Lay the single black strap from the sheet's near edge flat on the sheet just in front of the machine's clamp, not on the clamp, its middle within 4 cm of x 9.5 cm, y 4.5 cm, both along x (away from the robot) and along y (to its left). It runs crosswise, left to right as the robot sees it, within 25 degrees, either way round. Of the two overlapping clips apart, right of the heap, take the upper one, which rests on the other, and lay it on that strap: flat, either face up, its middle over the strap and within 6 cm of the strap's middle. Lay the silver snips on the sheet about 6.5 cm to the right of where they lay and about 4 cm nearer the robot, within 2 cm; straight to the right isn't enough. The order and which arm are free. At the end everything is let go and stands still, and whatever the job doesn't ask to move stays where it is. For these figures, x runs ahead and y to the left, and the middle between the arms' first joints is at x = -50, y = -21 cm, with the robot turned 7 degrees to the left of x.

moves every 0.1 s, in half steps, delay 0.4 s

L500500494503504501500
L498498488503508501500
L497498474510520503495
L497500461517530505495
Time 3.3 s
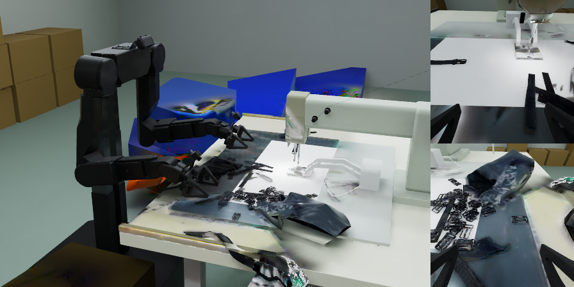C520 R500684632588536468466499406099e383683663 L539682744590533470469499405099e428683793

L501494444519542506491
L502494434524548508494
L504498433528550507491
L500502430525552510494
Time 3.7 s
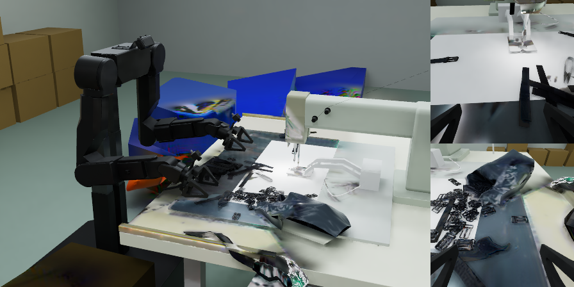C520 R500684632588536468466499406100e383683663 L537684740585538464460503408096e431682795

L501504432527552511491
L504504433527550510494
L504504433527550510491
L502508434527550511494
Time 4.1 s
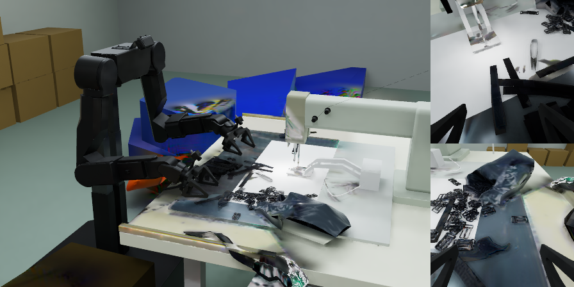C520 R500684632588536468466499406100e383683663 L535684727565553445430512430084e446678801

L504510435529550511491
L505510437530550513494
L504510435528548513491
L503510431526546514494
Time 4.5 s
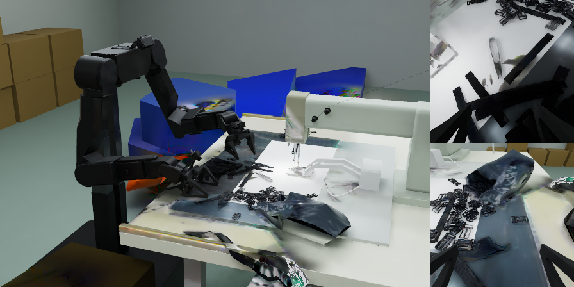C520 R500684632588536468466499406100e383683663 L533685712536569437408516465071e468671800

L494510430522542513493
L497510439521536512500
L495510457517528511500
L500508464513520508500
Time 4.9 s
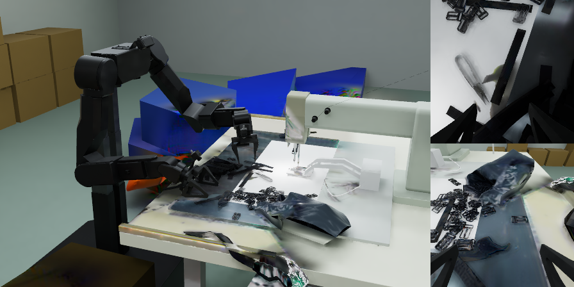C520 R500684632588536468466499406100e383683663 L533687700507583445401512504059e488660790

L496506476506512506500
L498502484504506505500e520470484
L496500489e517474494
L505496496504504499500
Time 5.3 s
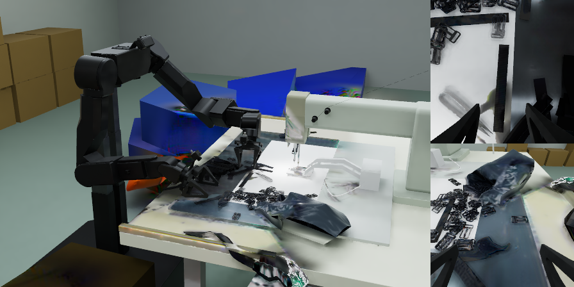C520 R500684632588536468466499406100e383683663 L532688690490590457405503530054e501649776

L506496500
L503498501
hold
L502496499
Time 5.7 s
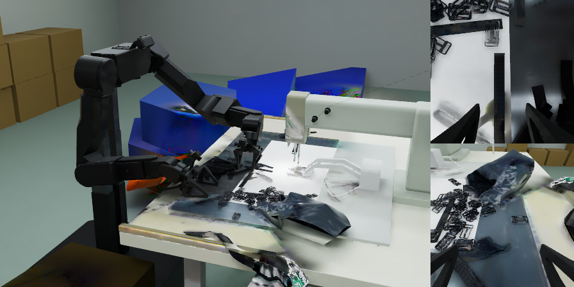C520 R500684632588536468466499406100e383683663 L531689687485591461406500535054e504645771

L502496499
L503496501
L502496499
hold
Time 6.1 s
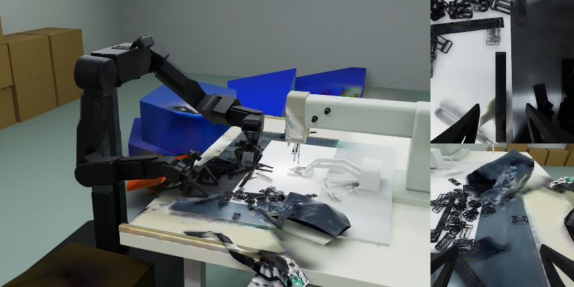C520 R500684632588536468466499406100e383683663 L531689687485591461406499535054e504644771

hold
L500512500500500500495
L499526496500500500495
L497538497502500499492
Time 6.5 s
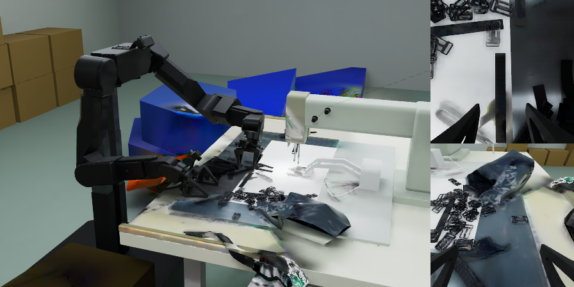C520 R500684632588536468466499406100e383683663 L531688687485591461406500535054e504644771

L489538493503502501492
L486534490501502504492
L485530486
L485526488
L486522490
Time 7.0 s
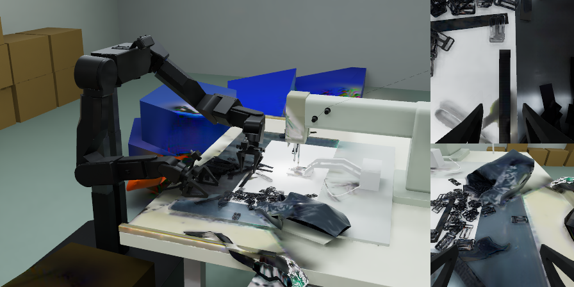C520 R500684632588536468466499406100e383683663 L533692687486591460406501535044e504644771

L486520490
L483518489
L484518491
L484520491
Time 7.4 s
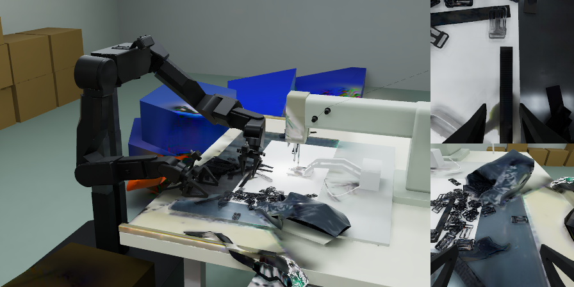C520 R500684632588536468466499406100e383683663 L533695687486591460406500535038e504644770

L484518491
L481514490
L483510489501504502495
L483510489500504500495
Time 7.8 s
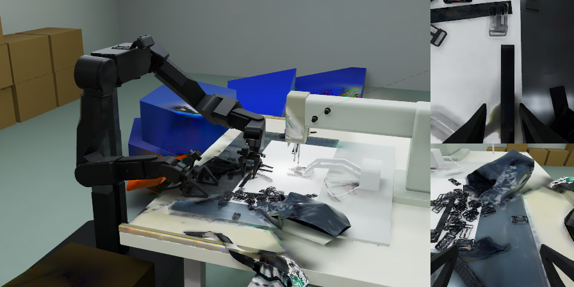C520 R500684632588536468466499406100e383683663 L533697687486591460406501535038e504644769

L485510488500502500492
L486510490502502499492
L484510491503502501492
L483508489501502502492
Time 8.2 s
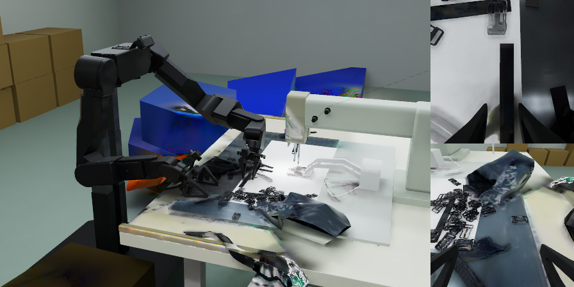C520 R500684632588536468466499406100e383683663 L533698687485591460406500535035e504644769

L485508488499502503492
L484510491499502503492
L491510499503500501493
L492508503501500502494
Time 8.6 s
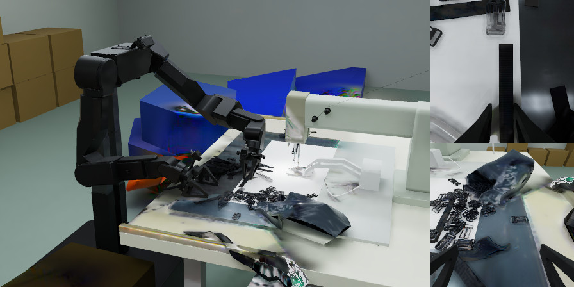C520 R500684632588536468466499406100e383683663 L533698687486591461407501536023e504644769

L492508501501500502495
L492508503501500502495
L492508503501500502506
L492508503
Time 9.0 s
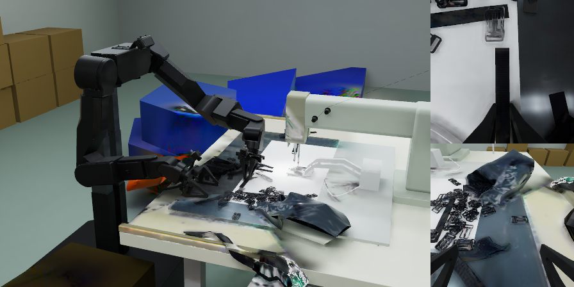C520 R500684632588536468466499406100e383683663 L532698685485591460407501536015e504644768

L492508503
L494508502
L494508502
L492508503
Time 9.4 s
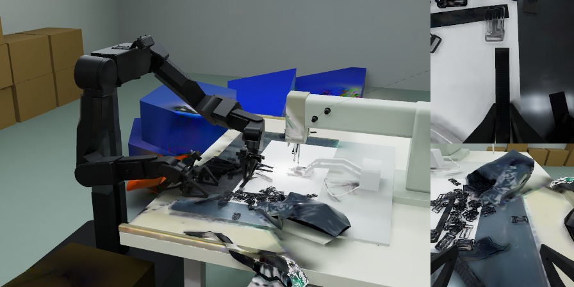C520 R500684632588536468466499406100e383683663 L532698685485591460407501536015e504644768

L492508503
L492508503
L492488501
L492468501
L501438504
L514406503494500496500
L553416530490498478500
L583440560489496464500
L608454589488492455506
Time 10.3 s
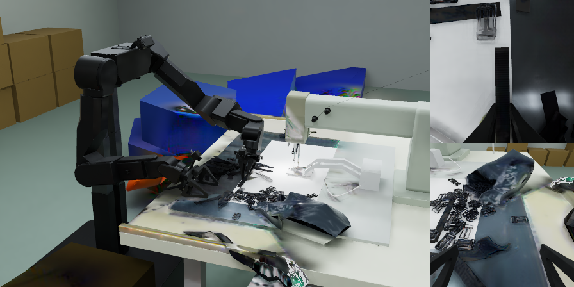C520 R500684632588536468466499406100e383683663 L529696686483592464407497536016e504645769

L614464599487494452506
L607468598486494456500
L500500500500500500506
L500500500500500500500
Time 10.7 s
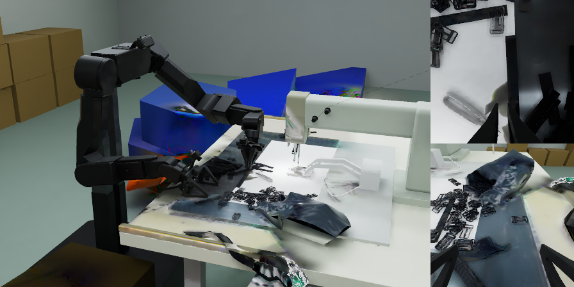C520 R500684632588536468466499406100e383683663 L537688693496592461407511536010e504644776

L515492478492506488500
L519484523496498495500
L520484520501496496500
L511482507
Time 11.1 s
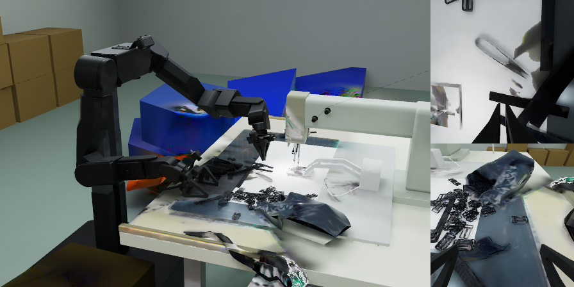C520 R500684632588536468466499406100e383683663 L550687705513590459410528533005e504643788

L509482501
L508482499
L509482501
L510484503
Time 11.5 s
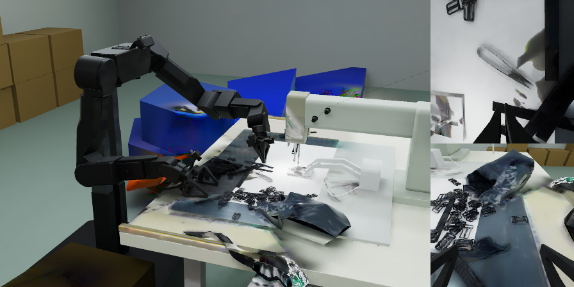C520 R500684632588536468466499406100e383683663 L550688704515589457411531533004e504643786

L508490504
L506496504
L503498503
hold
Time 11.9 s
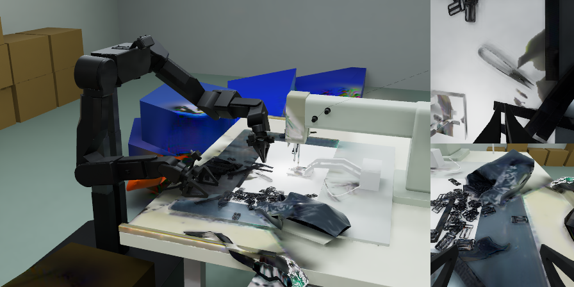C520 R500684632588536468466499406100e383683663 L550687704515589457411531533004e504643787

hold
hold
hold
L488500491499500504506
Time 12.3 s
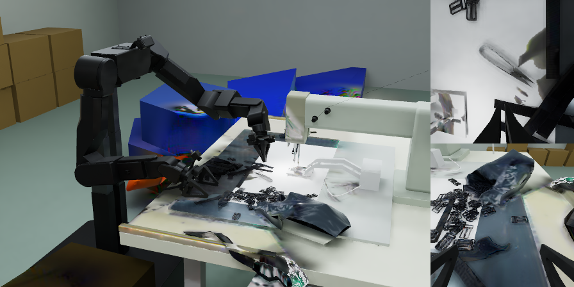C520 R500684632588536468466499406100e383683663 L551687705515589457411531533004e504643787

L478500480501500508506
L454508461502500518517
L431512438501500527515
L425518427502502529521
L425528438504500530514
L438534458507498525515
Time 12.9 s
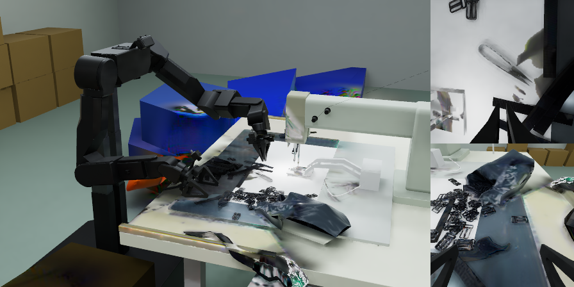C520 R500684632588536468466499406100e383683663 L548685704511590458409526532014e503644785

L444532463506502521509
L456528471506502517507
L467526480504502511500
L476522487503502508500e502496495
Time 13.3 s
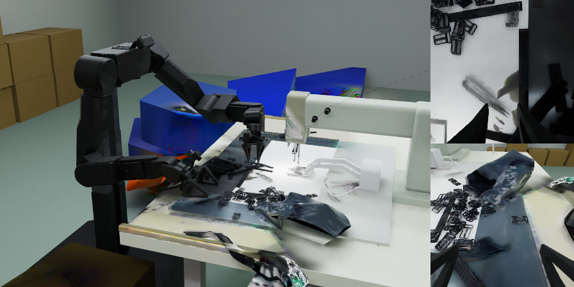C520 R500684632588536468466499406100e383683663 L538684693498591458406512531035e503646777

L480522492504502505500e503496497
L488520502507504502500
L495516504
L495514504
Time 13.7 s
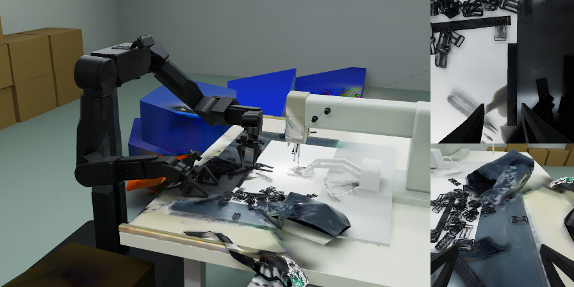C520 R500684632588536468466499406099e383683663 L532686688490590458405504531043e502647774

L495514504
L496512501
L498508501
L497504499
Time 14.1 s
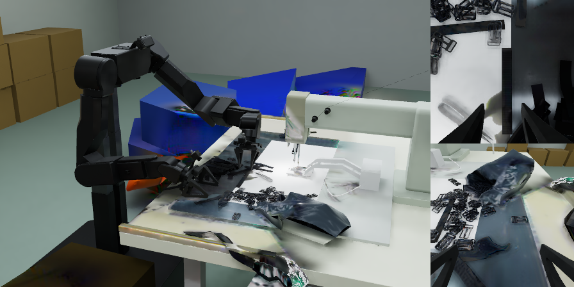C520 R500684632588536468466499406099e383683663 L530687688489591459405503532043e502647773

hold
hold
hold
hold
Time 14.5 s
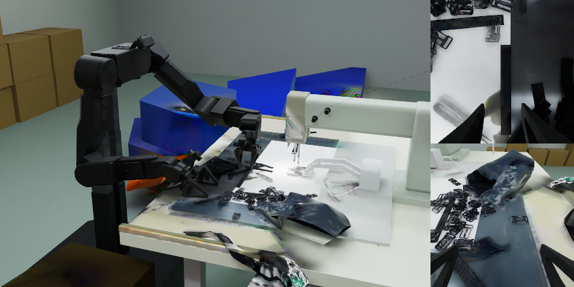C520 R500684632588536468466499406099e383683663 L530689688488591461405502532043e502647773

L492510490
L486520484499500503500
L482526479499502503495
L477532478499504504495
L480534486
L487534494
L489528498
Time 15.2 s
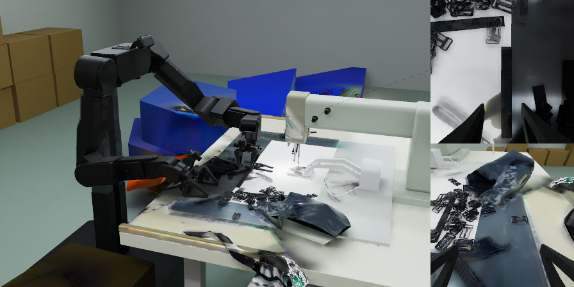C520 R500684632588536468466499406099e383683663 L530690687488591460405502532042e502647773

L489522498
L488520496
L489518493
L489520493
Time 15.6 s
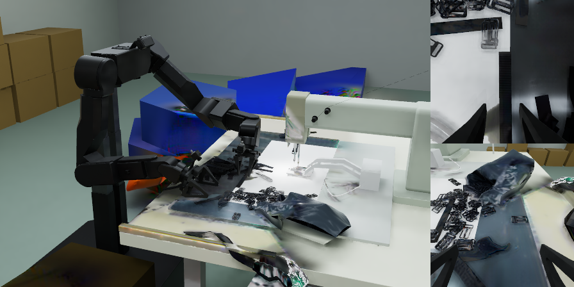C520 R500684632588536468466499406099e383683663 L529695685487591460405501532038e501648770

L487520494
L488516496
L489512498
L490508495500500500495
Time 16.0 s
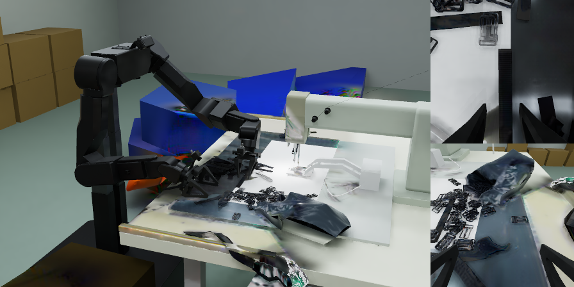C520 R500684632588536468466499406099e383683663 L529697685487591460405501532038e501648770

L490508495500500500495
L490508495500502500492
L488508496501502502492
L490508497501500502492
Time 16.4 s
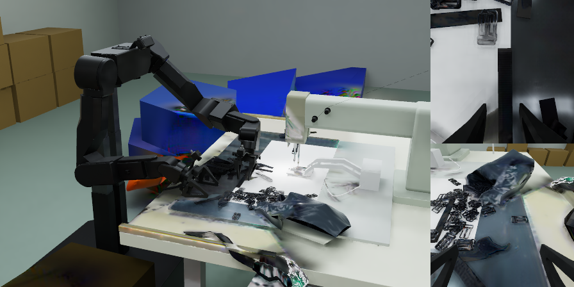C520 R500684632588536468466499406099e383683663 L529698685487591460405501532037e501649770

L492508496501500502492
L490508497501500502492
L493508498501500502492
L494508500501500502492
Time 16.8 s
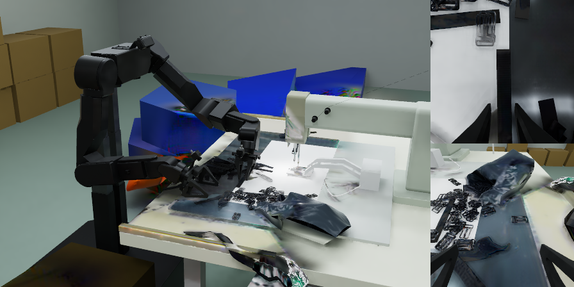C520 R500684632588536468466499406099e383683663 L528698685487591460406501533025e501649770

L496508501501500502493
L494506500501500502494
L494506502501498502495
L494506502501500502495
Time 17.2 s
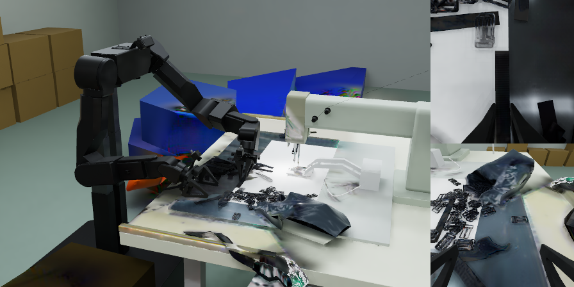C520 R500684632588536468466499406099e383683663 L528698684487590460406501533016e501649770

L494506502501500502506
L494506502
L494506502
L494506502
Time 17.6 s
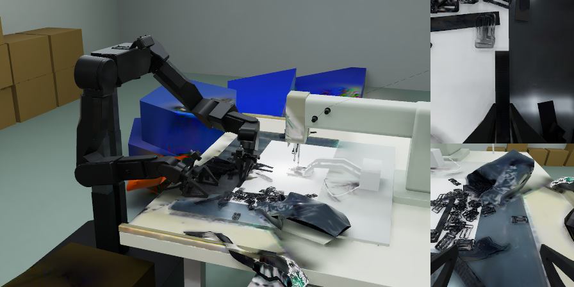C520 R500684632588536468466499406099e383683663 L528698684487591460406501533015e501649770

L494506502
L494506502
L494506502
L494506502
L494494502
L494482502
L497470503
L502458499
L508440497495500498500
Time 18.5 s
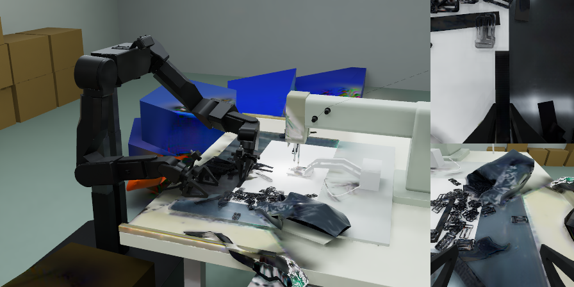C520 R500684632588536468466499406099e383683663 L528698684487591460405501533015e501649770

L511426496494500496500
L537428514493500486500
L557438535493500479500e531456546
L595450568493498469500e532454571
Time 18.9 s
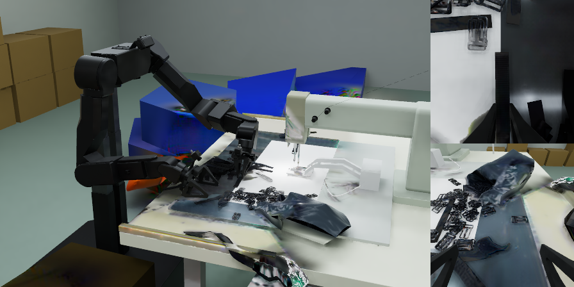C520 R500684632588536468466499406099e383683663 L525695685484591463406497533015e500650770

L617460590495500455500
L614468593489496457500
L615468595489496457500
L604466590491498463500
